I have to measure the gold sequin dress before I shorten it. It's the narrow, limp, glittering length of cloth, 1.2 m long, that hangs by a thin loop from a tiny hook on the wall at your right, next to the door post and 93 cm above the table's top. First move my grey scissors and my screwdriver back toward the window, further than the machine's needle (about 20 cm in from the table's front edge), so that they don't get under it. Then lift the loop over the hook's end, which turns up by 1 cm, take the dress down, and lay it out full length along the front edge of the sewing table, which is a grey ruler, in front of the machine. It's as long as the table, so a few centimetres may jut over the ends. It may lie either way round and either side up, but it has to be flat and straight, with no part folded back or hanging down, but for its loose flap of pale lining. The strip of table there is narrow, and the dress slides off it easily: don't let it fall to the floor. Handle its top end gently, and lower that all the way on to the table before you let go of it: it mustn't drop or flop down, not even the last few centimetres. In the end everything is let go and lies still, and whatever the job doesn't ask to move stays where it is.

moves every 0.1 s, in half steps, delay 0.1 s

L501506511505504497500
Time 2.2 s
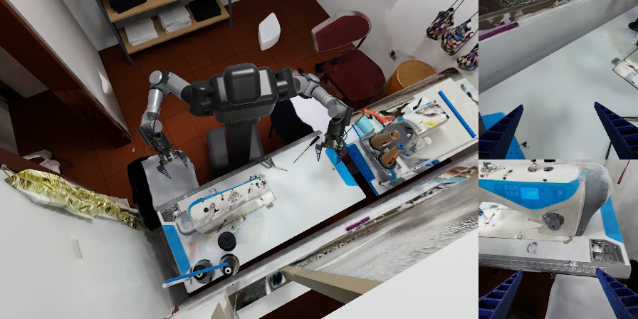C569 R417851359546558433417503445104e396793468 L625850375486557419401499517104e601821485

L499512523510506495500
L501528551520512489460
L501538570530520484460
L502550593539526481465
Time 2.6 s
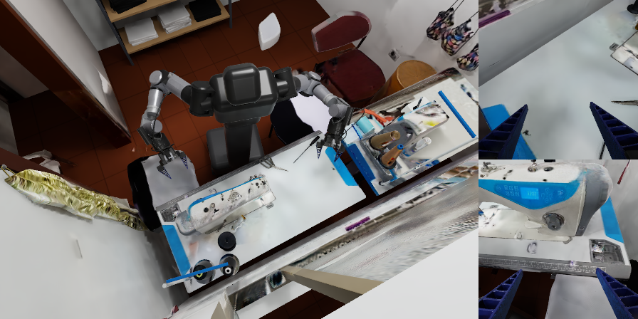C569 R417851359546558433417503445104e396793468 L624854382483566427403503524081e602818487

L502558607545530476484
L503564618548530475494
L499562617548532475500
L499562617549532478500
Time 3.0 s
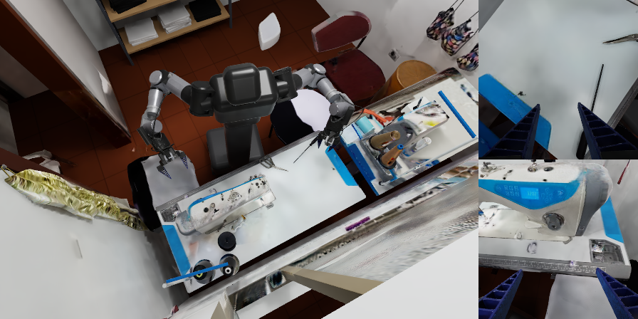C569 R417851359546558433417503445104e396793468 L625866404484588455411508546056e606807492

L497560616549532478500
L498552602542528480500
L496544587536526484500e516454503
L497530558524518489500e517458499
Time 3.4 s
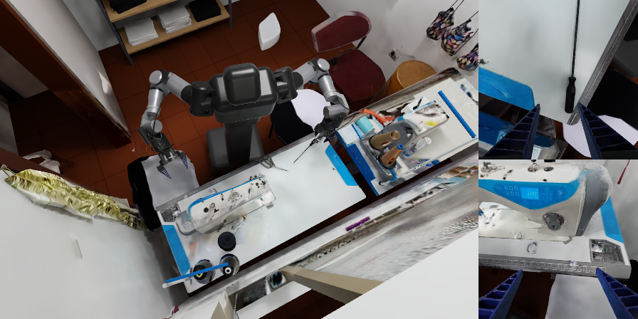C569 R417851359546558433417503445104e396793468 L626877426494599487424503565056e609799494

L496520539515510492500
L497510518507504498500
L496504507
hold
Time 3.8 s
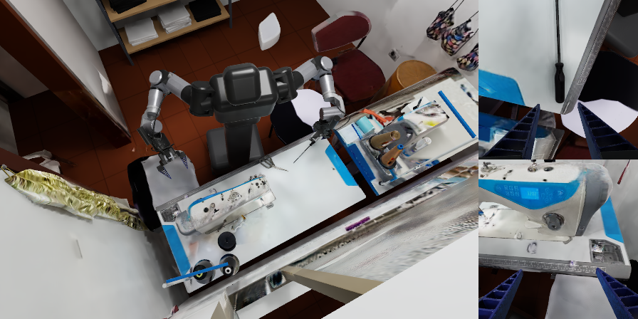C569 R417851359546558433417503445104e396793468 L626880433497600497429500570056e611795494

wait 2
L499512502
L497522501
L497544497
L497562497e509510484
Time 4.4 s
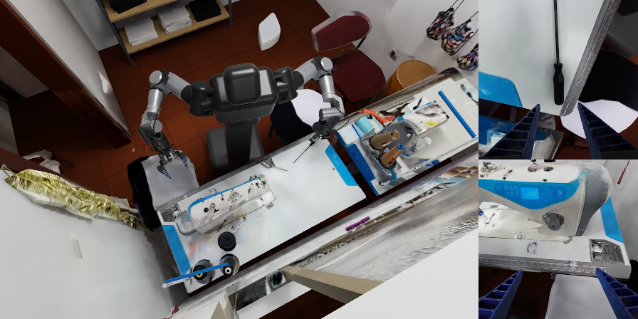C569 R417851359546558433417503445104e396793468 L626884433498600498429500570056e611796493

L494564498e512506483
L497556501
L498546499
L497538497
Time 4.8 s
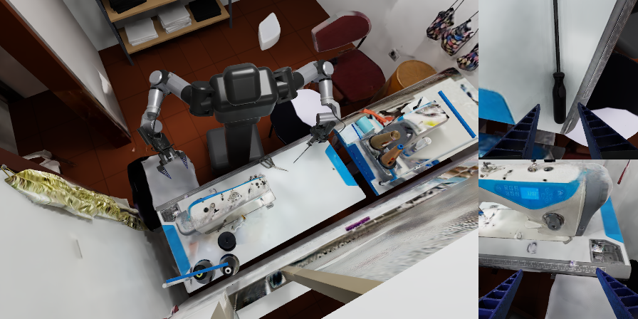C569 R417851359546558433417503445104e396793468 L625897433497600498429500570056e612798490

L499524497e510498488
L499516497e514488488
L502508501501502498460
L499504502500500500460
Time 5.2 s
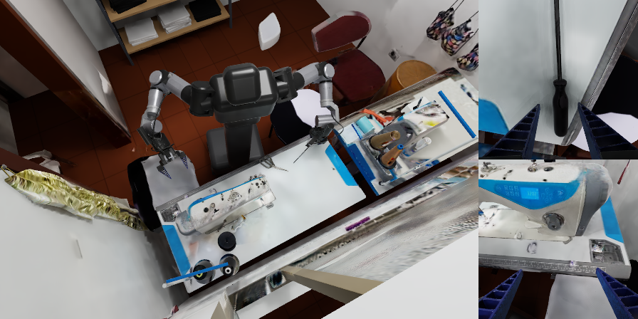C569 R417851359546558433417503445104e396793468 L625900433497600497429500570049e613799489

L501498498500500500466
L501498498500500500485
L501498498500500500488
L501500498500500500488
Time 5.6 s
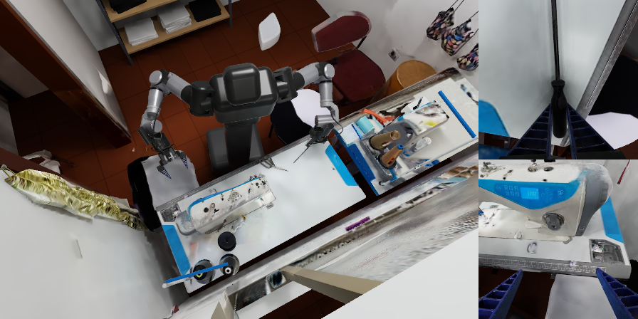C569 R417851359546558433417503445104e396793468 L625901433497600498429500570021e613799489

L501500498500500500488
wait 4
L500488500
L500478500
L502466482500496500490
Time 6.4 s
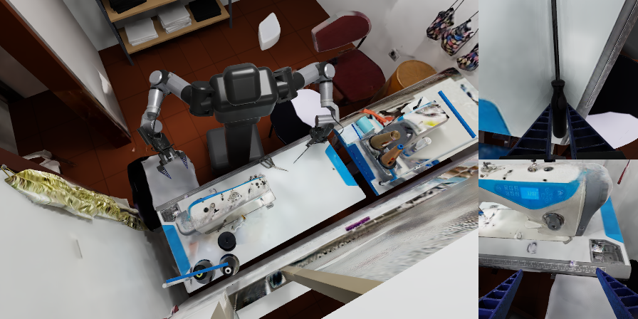C569 R417851359546558433417503445104e396793468 L625899432497600498429500570021e614798488

L502458465500492500490
L509466423498486499490e531498447
L514480395498480499490e536518419
L518492376499478497490
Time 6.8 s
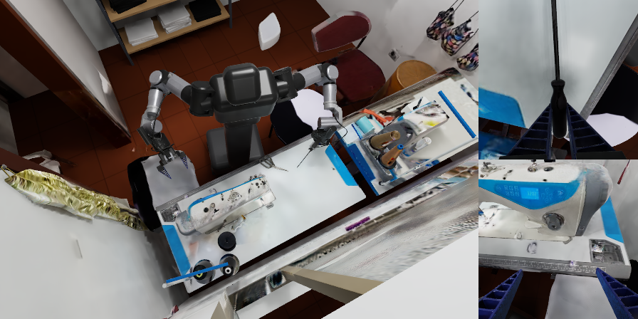C569 R417851359546558433417503445104e396793468 L626892419497600498422499562021e618799478

L515500371498474499490
L515500364498474499490
L514502366500474500490
L514504368498474499490
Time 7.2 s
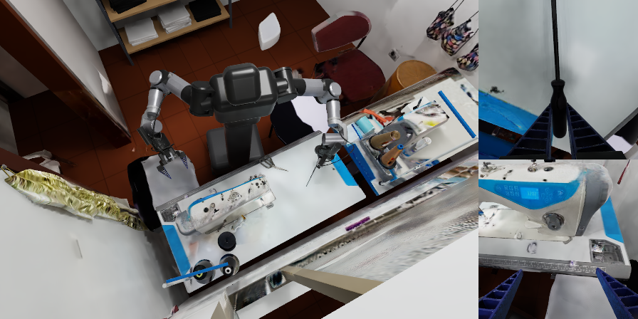C569 R417851359546558433417503445104e396793468 L630892393499600497411500546021e620807456

L513506376497474501490
L508516406499480502490
L507526431500486500490
L502536467502492501490
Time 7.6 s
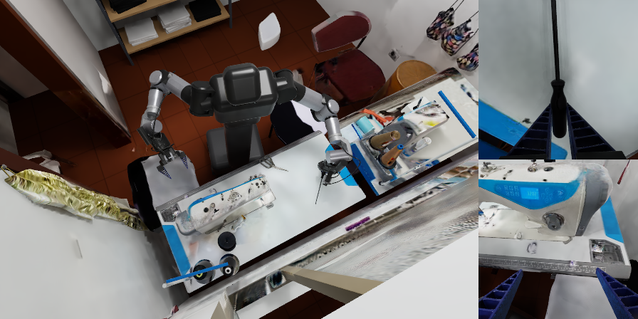C569 R417851359546558433417503445104e396793468 L632894374499600496406500533021e617812437

L500534487
L500524500
L498512499
L499506497498502499527
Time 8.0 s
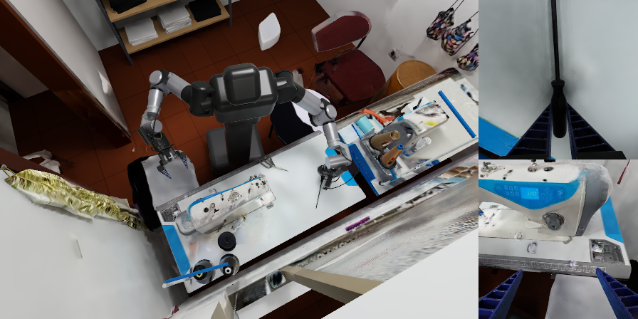C569 R417851359546558433417503445104e396793468 L632900372499600497405500531021e614814431

L498504499500502500527
L497504501500500500519
hold
hold
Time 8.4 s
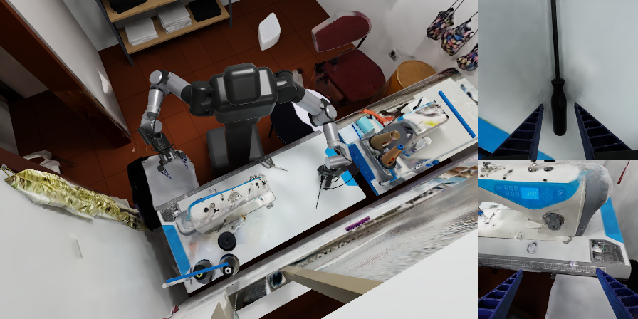C569 R417851359546558433417503445104e396793468 L633900371499600497405500531046e614814431

hold
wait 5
L500492500
L500484500
L497466501500504500500
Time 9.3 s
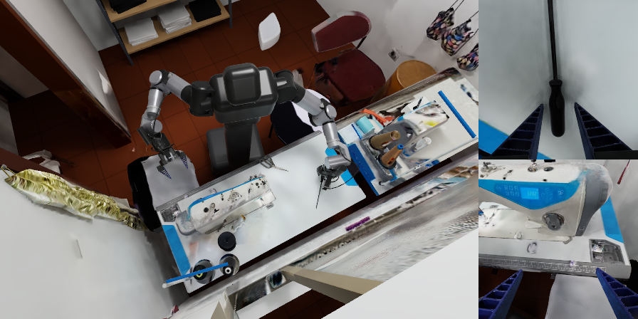C569 R417851359546558433417503445104e396793468 L632900371499600497405500531046e614814432

L492456504500506500500
L475452505500518500512
L457454510500530500512
L433466513499546502507
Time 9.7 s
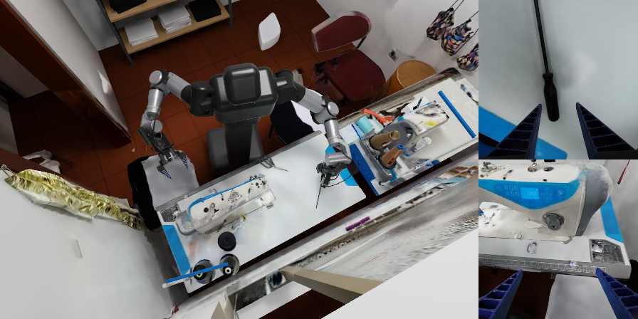C569 R417851359546558433417503445104e396793468 L627890373498600497409500542057e617812435

L419478517499556502500
L408486520500562500500
L403488522500566500500
L401488522499566502500
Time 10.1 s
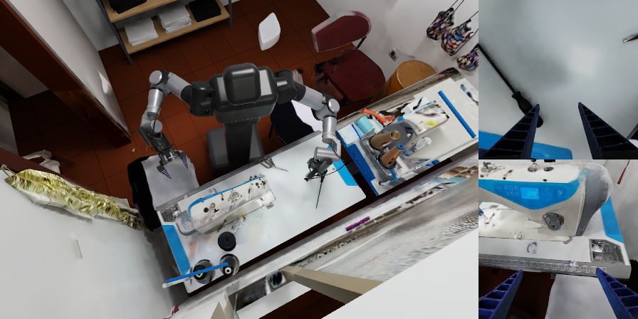C569 R417851359546558433417503445104e396793468 L611887375496600497431499573058e618811439

L401488522499566502500
L401488522500566500500e504488487
L402488518500566500500e501486475
L403486516499566502500
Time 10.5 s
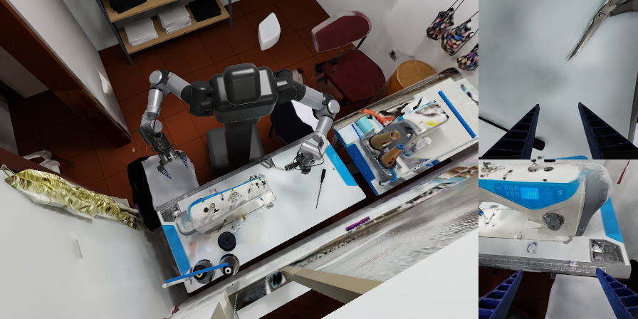C569 R417851359546558433417503445104e396793468 L591885380494600499472499596058e618811438

L400486517499566502500
L400488517497566501500
L402488518497564501500e486488445
L417490516500554500500e489480442
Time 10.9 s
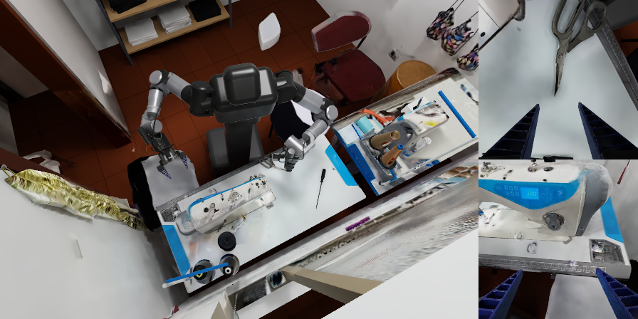C569 R417851359546558433417503445104e396793468 L567882384493600502525500597058e615812430

L436490511500548500500
L453492509500532500500
L471494506500520500500
L487498500500510500500e503476478
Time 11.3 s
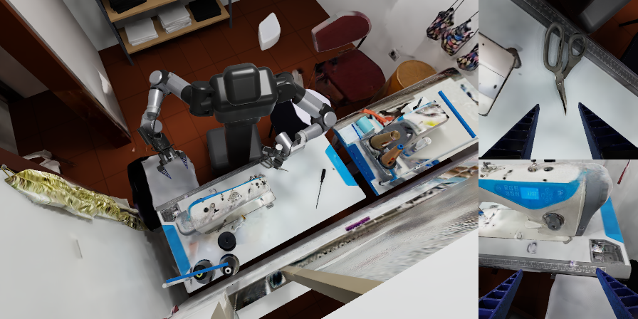C569 R417851359546558433417503445104e396793468 L557881386493600504548500588058e613810423

Le505476485
L507498498
L504500499
L504500499
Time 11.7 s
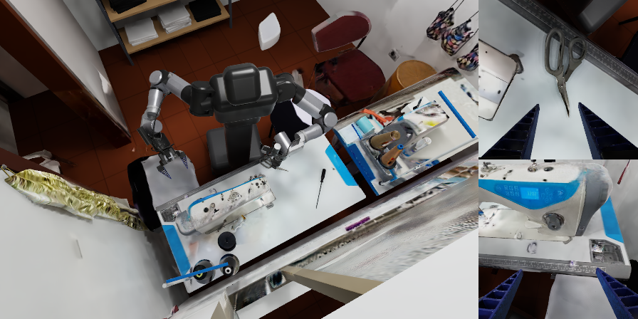C569 R417851359546558433417503445104e396793468 L557881386493600504549500587058e613808421

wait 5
L499510502500498500500
L499522504
L495544511500494500500
L491562516500490500500e495510503
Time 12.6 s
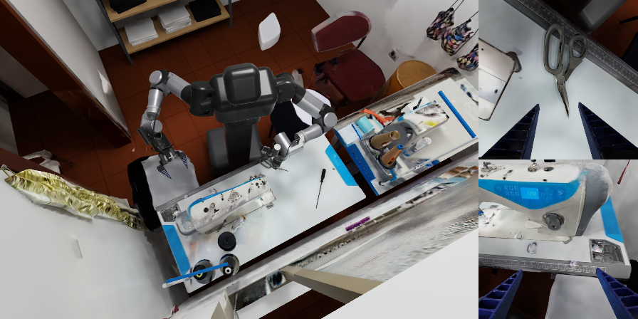C569 R417851359546558433417503445104e396793468 L557884386494600503548500588058e612809421

L490566520502492501500e494508498
L496558511501496498500
L494546506
L493540508
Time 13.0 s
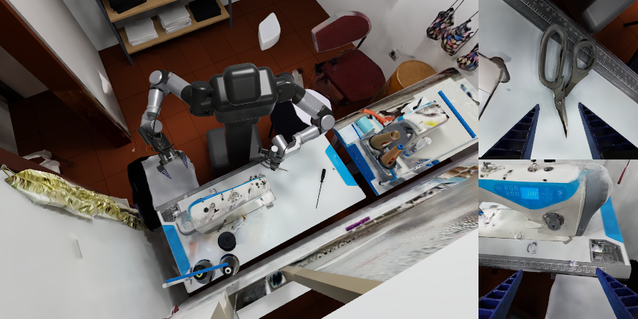C569 R417851359546558433417503445104e396793468 L556897388495600502543500590058e611812422

L496526505
L496518505e501490490
L497508501501500503460e502486488
L503502499500500500460
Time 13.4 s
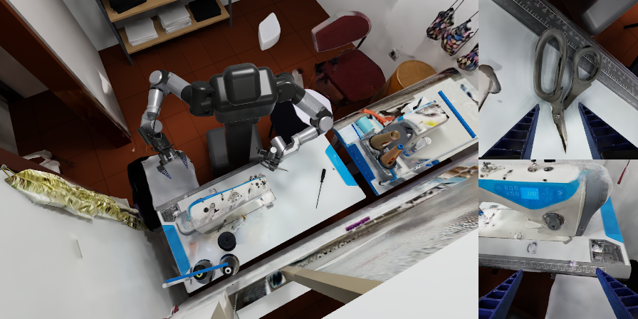C569 R417851359546558433417503445104e396793468 L555901389494600503543500590051e610813421

L499500497500498500460
L496500499500498500471
L496500499499500502472
L496500499499500502472
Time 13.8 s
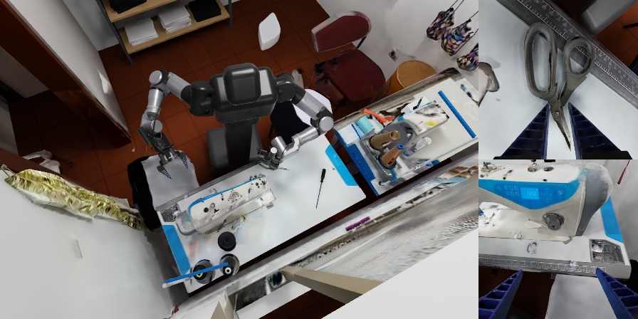C569 R417851359546558433417503445104e396793468 L555901389494600503543500590029e610812421

hold
hold
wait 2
L501490503
L503478503
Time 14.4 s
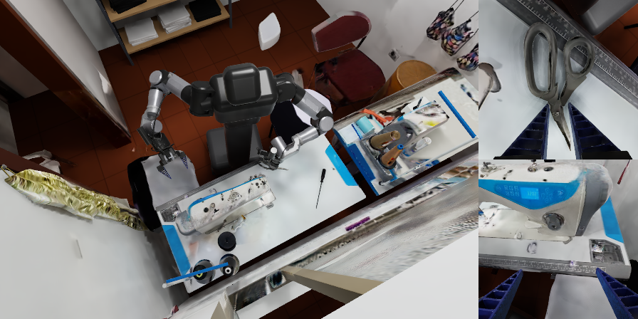C569 R417851359546558433417503445104e396793468 L555901389494600503543500591029e611812421

L518466497500494500490
L530458491498486499490
L553464479498470499490e530454511
L566476470498458499490e530456518
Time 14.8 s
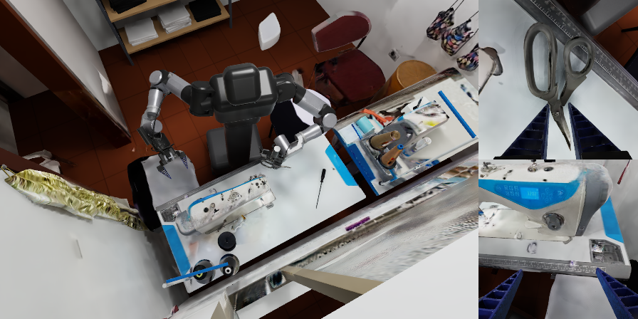C569 R417851359546558433417503445104e396793468 L560894389493600503534499594029e614808423

L583488457499448497490
L585496457500444500490
L584500446498442499490
L577502436498442499490
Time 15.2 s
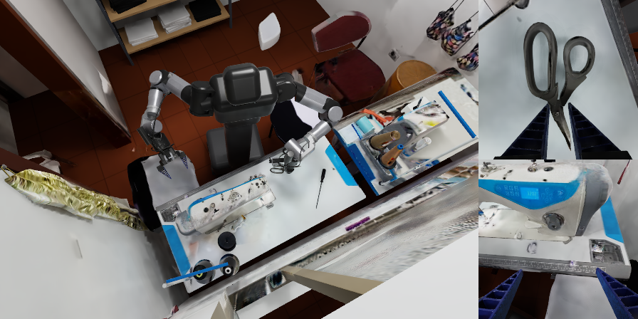C569 R417851359546558433417503445104e396793468 L575892381493600500498499600029e619801426

L567502420500442500490
L560502410500440500490
L553502405498444499490
L553506410499448497490e464526455
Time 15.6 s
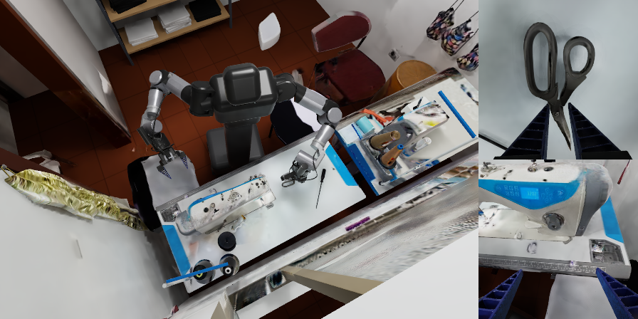C569 R417851359546558433417503445104e396793468 L588893365493600498457499590029e616803422

L538516430498460499490e463528463
L526526451500472500490
L515530478500486500490
L506528487
